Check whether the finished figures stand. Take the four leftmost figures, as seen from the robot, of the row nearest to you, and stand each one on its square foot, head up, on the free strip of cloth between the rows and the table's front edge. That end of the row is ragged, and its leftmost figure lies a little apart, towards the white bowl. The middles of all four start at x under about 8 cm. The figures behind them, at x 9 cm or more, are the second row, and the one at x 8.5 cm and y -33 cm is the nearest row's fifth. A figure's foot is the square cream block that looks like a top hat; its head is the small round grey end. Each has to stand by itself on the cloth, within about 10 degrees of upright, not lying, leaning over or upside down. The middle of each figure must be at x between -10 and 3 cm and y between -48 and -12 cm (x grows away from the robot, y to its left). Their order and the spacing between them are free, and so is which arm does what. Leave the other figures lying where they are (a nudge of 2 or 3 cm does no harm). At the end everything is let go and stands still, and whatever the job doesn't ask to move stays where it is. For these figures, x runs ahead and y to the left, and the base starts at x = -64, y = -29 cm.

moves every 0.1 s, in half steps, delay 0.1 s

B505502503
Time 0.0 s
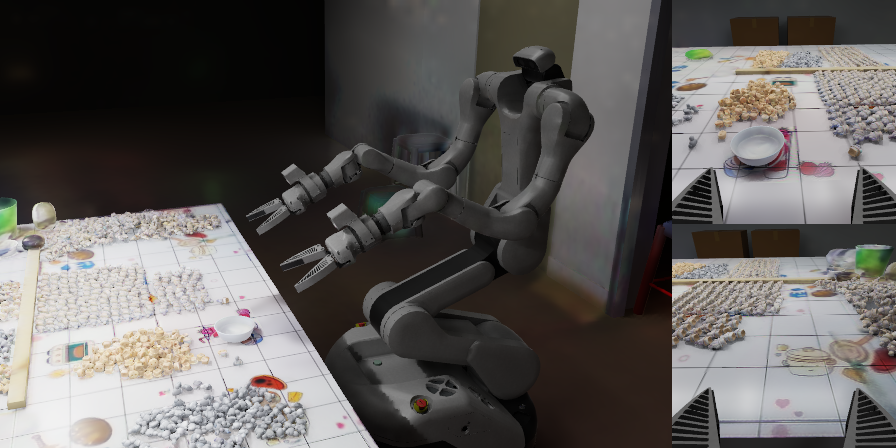C520 R437686737416544469467502594119e588660781 L472679629415543471467500595119e624659672 E500530

B509503501
B514505501
B518506501
B520507500
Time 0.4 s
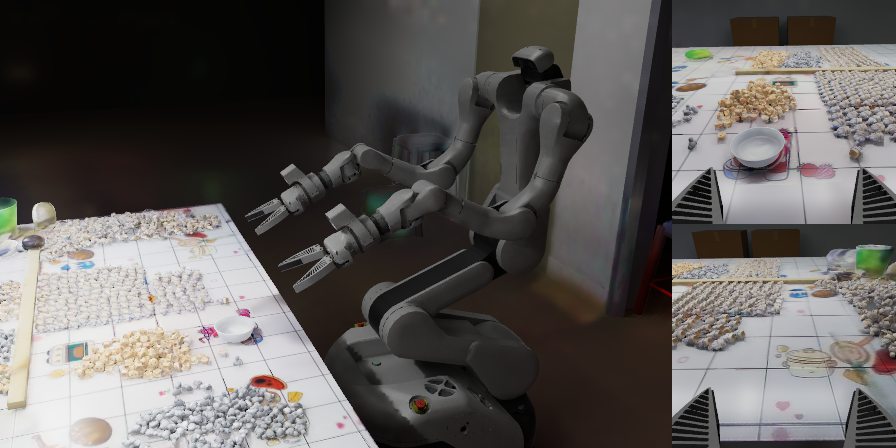C520 R436686737416544469467502594119e587660781 L471679629415543471467500595119e622659671 E500530

B520508500
B520508500
B520508500
B520508500
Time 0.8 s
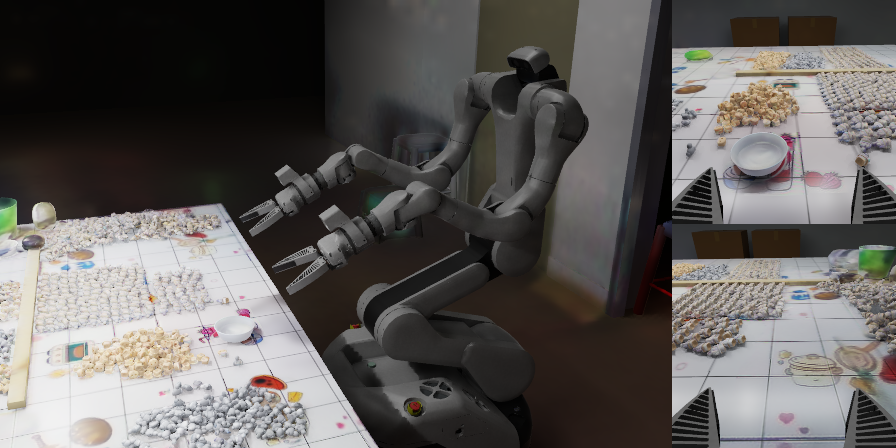C520 R432686734416544469467502594119e583660778 L467679626415543471467500595119e619659669 E500530

B521508500
B521508500
B521509500
B521509500
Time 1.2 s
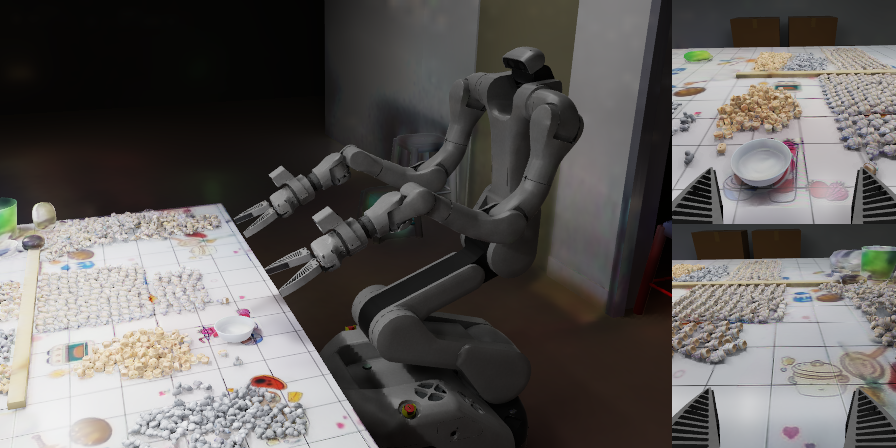C520 R428686731416544469467502594119e579660775 L463679623415543471467500595119e615659666 E500530

B521509500
B521508500
B520508500
B520508500
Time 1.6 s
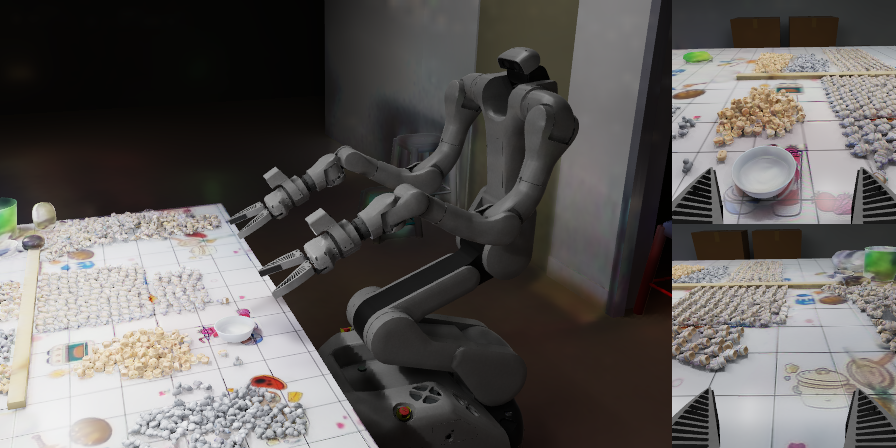C520 R424686728416544469467502594119e574660772 L459679620415543471467500595119e610659663 E500530

B520508500
B520508500
B521508500
B521508500
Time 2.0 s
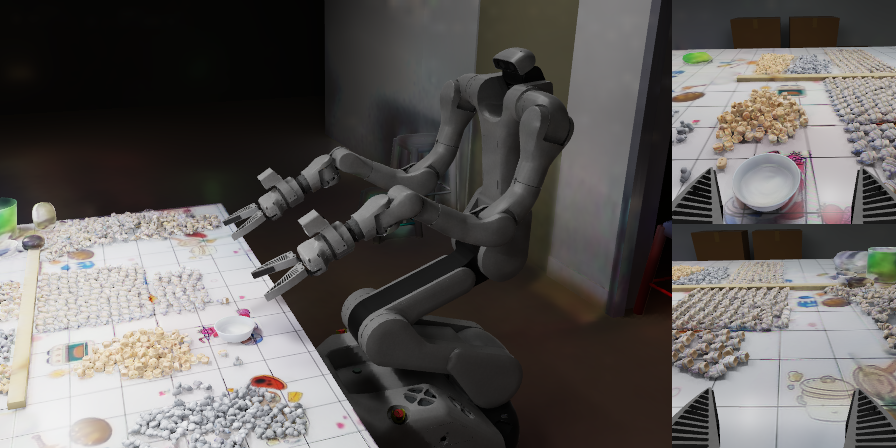C520 R420686725416544469467502594119e570660769 L455679617415543471467500595119e606659660 E500530

B521509500
B521509500
B521509500
B520508500
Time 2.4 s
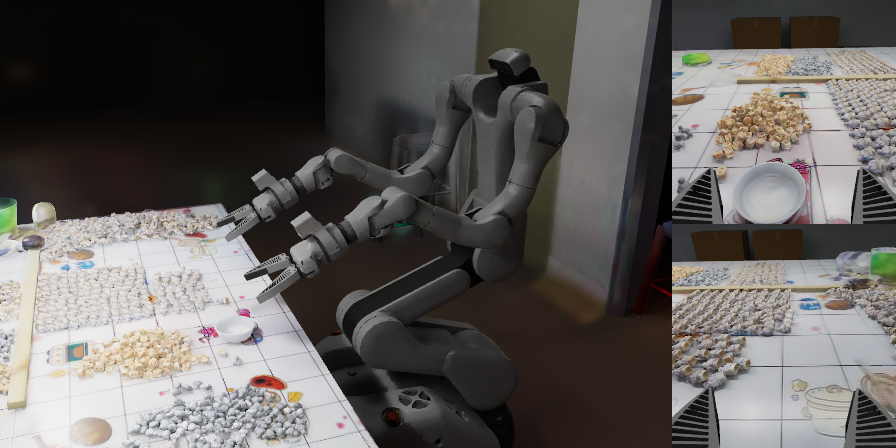C520 R416686722416544469467502594119e566660766 L450679614415543471467500595119e602659657 E500530

B520508500
B520508500
B520508500
B521508500
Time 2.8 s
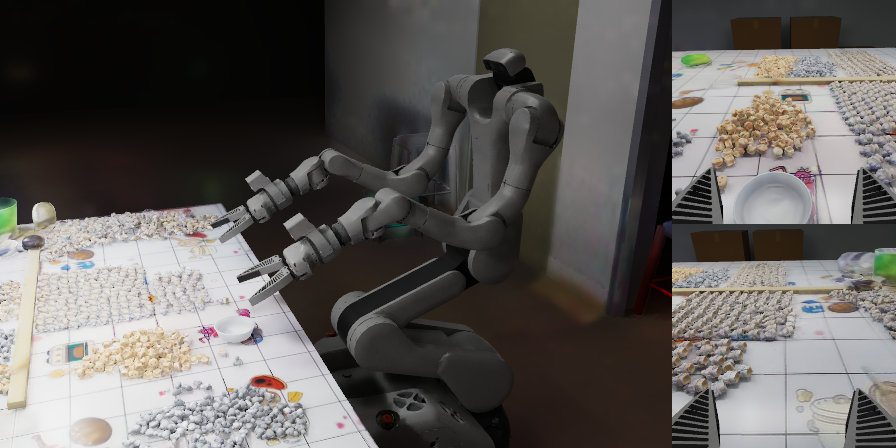C520 R412686719416544469467502594119e562660763 L446679611415543471467500595119e598659654 E500530

B521508500
B521509500
B521509500
B521509500
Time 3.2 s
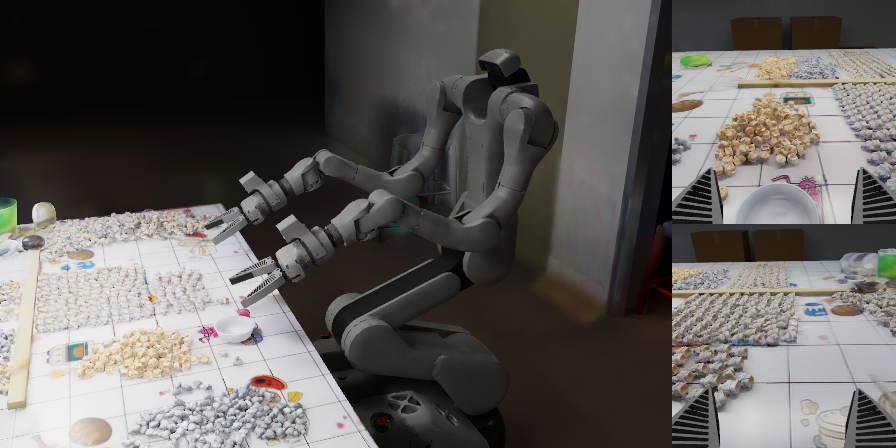C520 R407686716416544469467502594119e558660760 L442679608415543471467500595119e594659650 E500530

B521508500
B520508500
B520508500
B520508500
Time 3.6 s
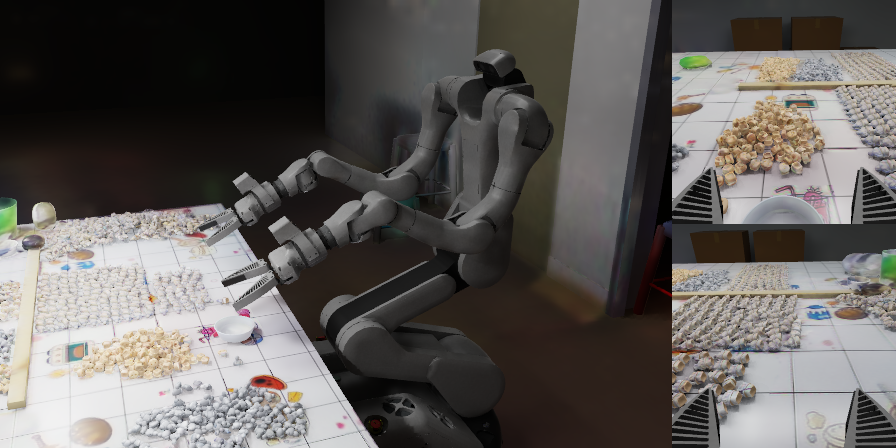C520 R403686713416544469467502594119e554660757 L438679605415543471467500595119e590659648 E500530

B520508500
B521508500
B521508500
B521509500
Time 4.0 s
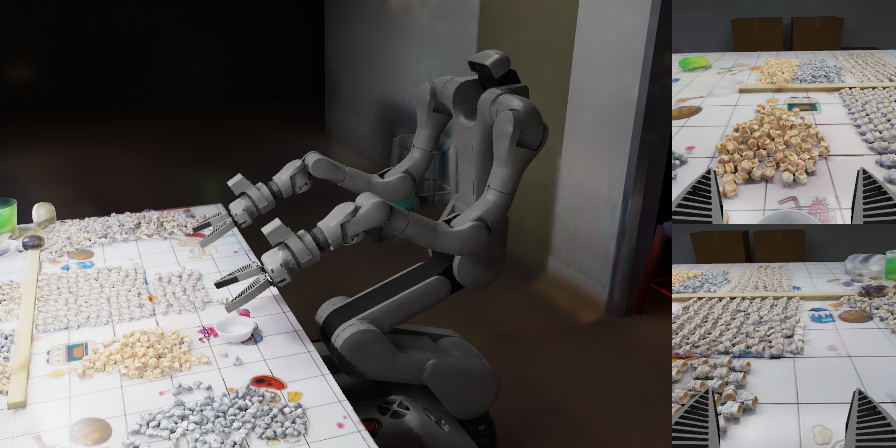C520 R400686710416544469467502594119e550660754 L434679602415543471467500595119e586659645 E500530

B521509500
B520509500
B520508500
B520508500
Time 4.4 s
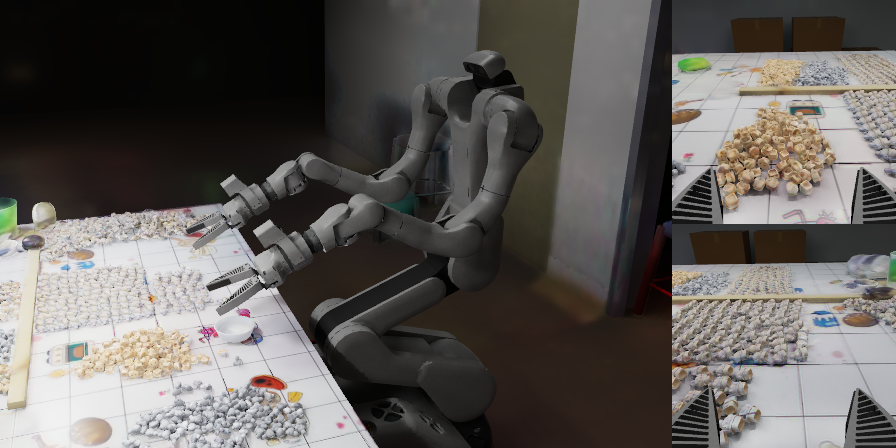C520 R395686707416544469467502594119e546660751 L430679599415543471467500595119e582659642 E500530

B520508500
B521508500
B521508500
B521508500
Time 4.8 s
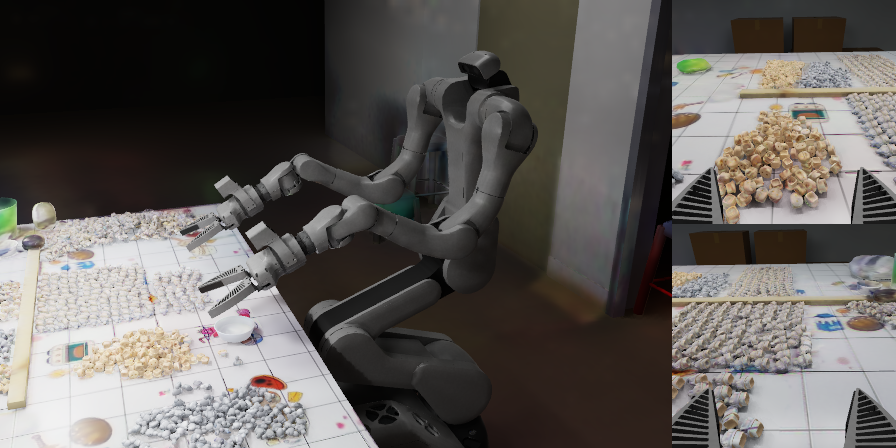C520 R391686704416544469467502594119e542660748 L426679596415543471467500595119e578659639 E500530

B521509500
B521509500
B521509500
B521508500
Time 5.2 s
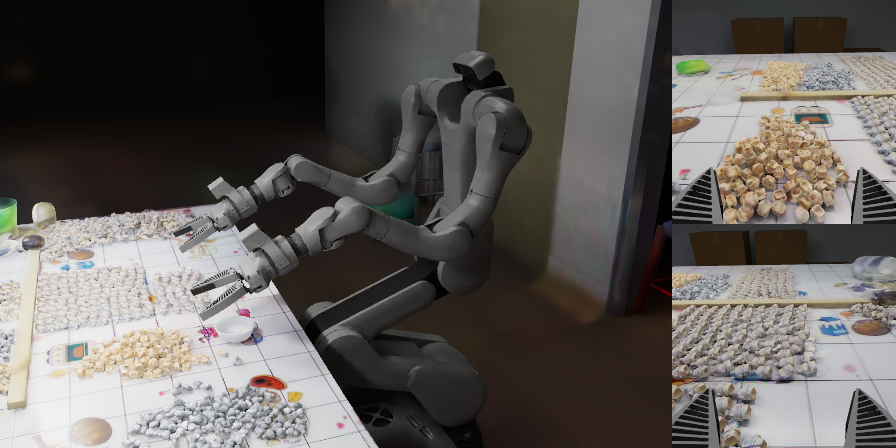C520 R387686701416544469467502594119e538660745 L422679593415543471467500595119e574659636 E500530

B520508500
B520508500
B520508500
B520508500
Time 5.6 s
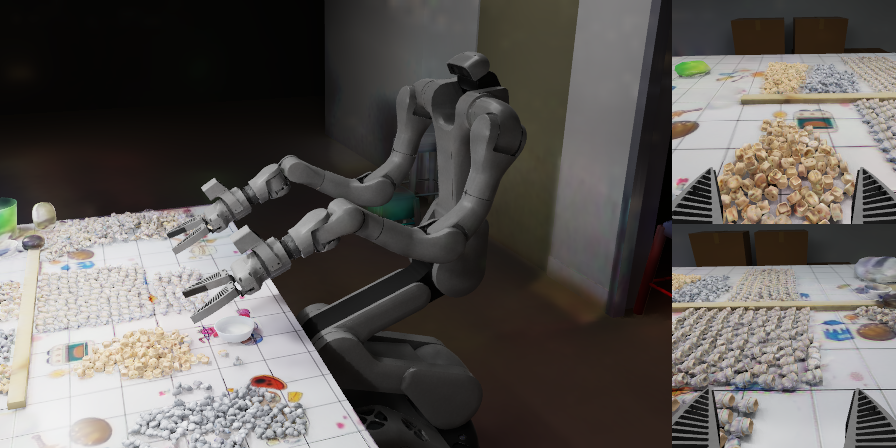C520 R383686698416544469467502594119e534660742 L418679590415543471467500595119e570659633 E500530

B521508500
B521508500
B521509500
B521509500
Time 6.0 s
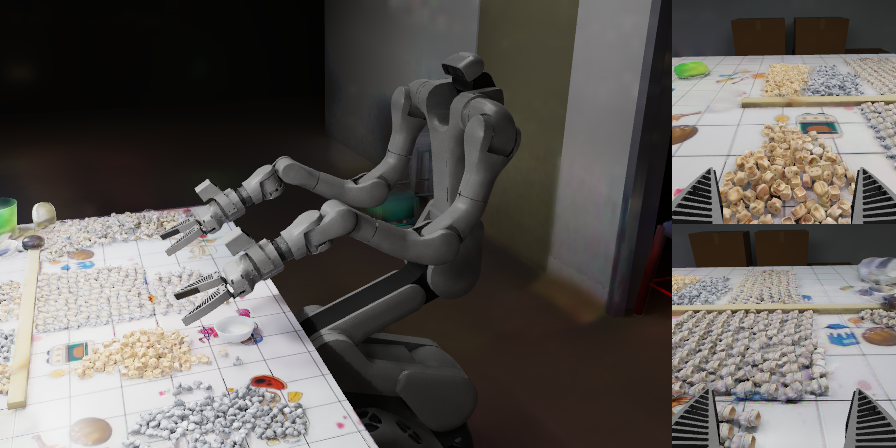C520 R379686695416544469467502594119e530660739 L414679587415543471467500595119e566659630 E500530

B521509500
B520508500
B520508500
B520508500
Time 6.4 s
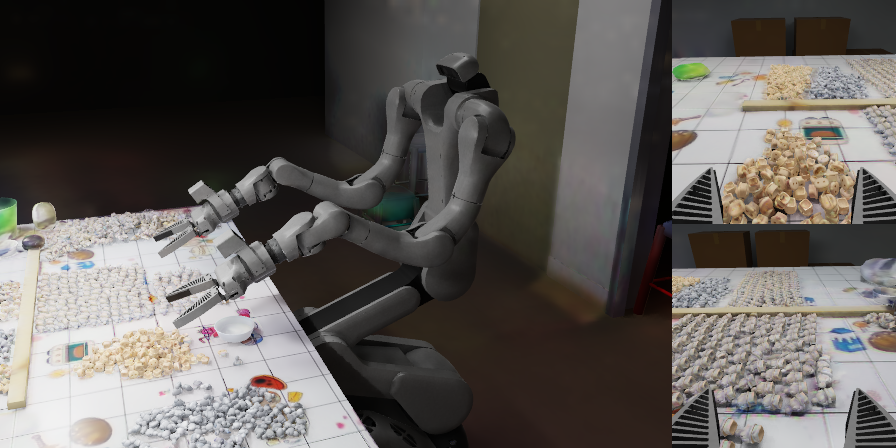C520 R375686692416544469467502594119e526660736 L410679584415543471467500595119e562659627 E500530

B520508500
B521508500
B521509500
B521509500
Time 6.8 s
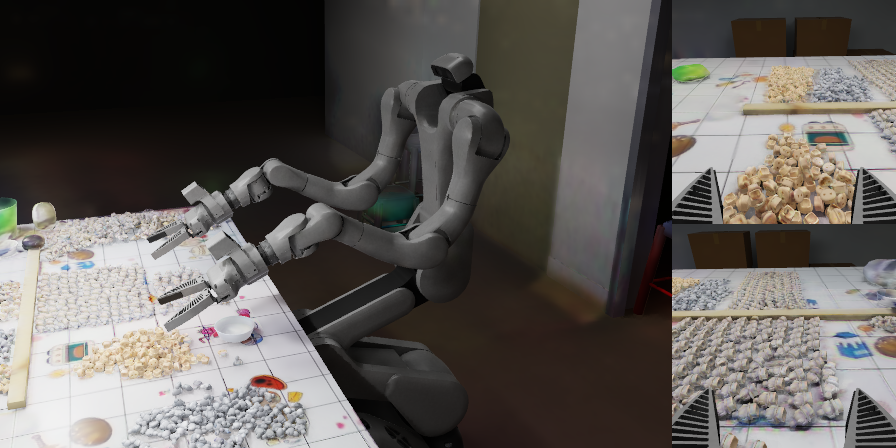C520 R371686690416544469467502594119e522660733 L406679581415543471467500595119e558659624 E500530

B521509500
B521508500
B521508500
B520508500
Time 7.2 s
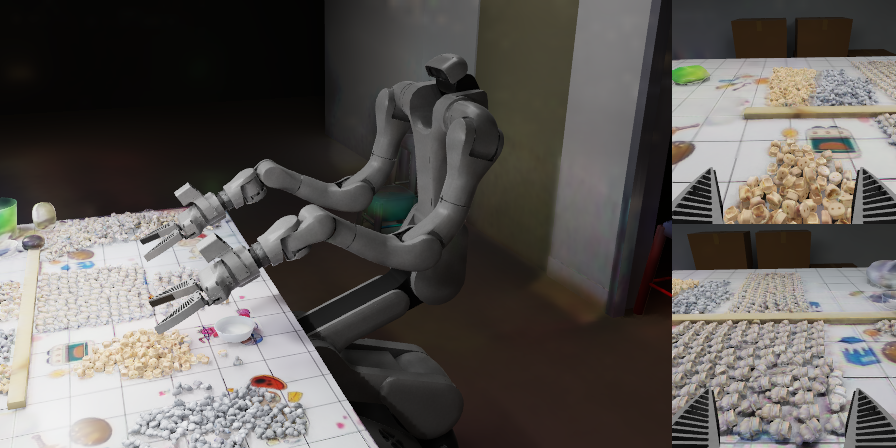C520 R367686686416544469467502594119e518660730 L402679578415543471467500595119e554659621 E500530

B520508500
B520508500
B520508500
B521508500
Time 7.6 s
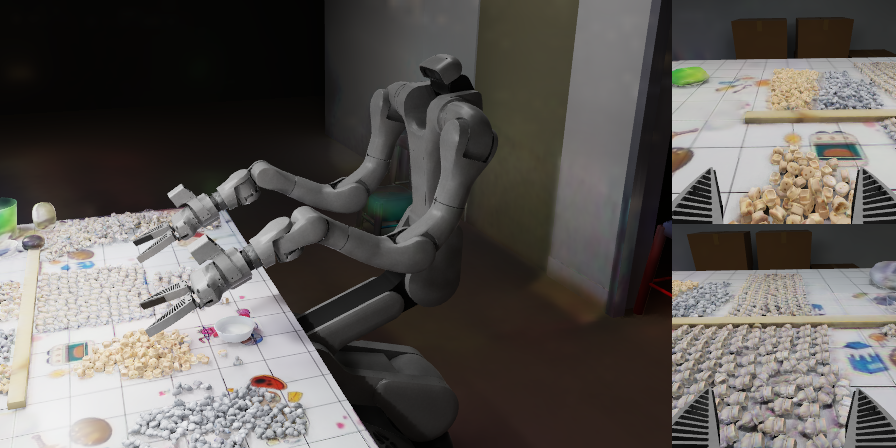C520 R363686684416544469467502594119e514660728 L398679575415543471467500595119e550659618 E500530

B521509500
B521509500
B521509500
B520508500
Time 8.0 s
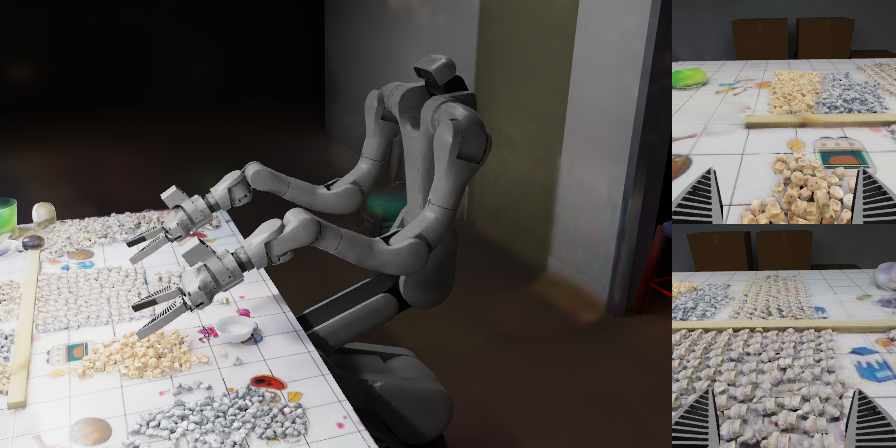C520 R359686681416544469467502594119e510660725 L394679572415543471467500595119e546659615 E500530

B520508500
B520508500
B520508500
B521508500
